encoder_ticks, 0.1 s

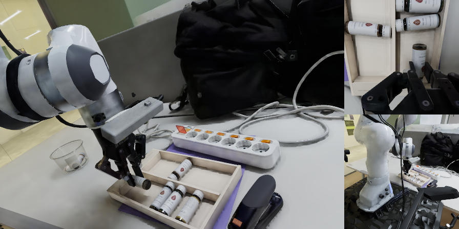R joints -15 25 10 -152 -35 175 -48, 387 13 56, -1 -1 -100, -98 22 1, 23. Camera 94 -331 351, 79 50 -37, 41 -86 -30
1876,2338,2158,323,1649,4039,1499,23

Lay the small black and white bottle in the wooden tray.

1896,2351,2138,331,1640,4050,1510,0
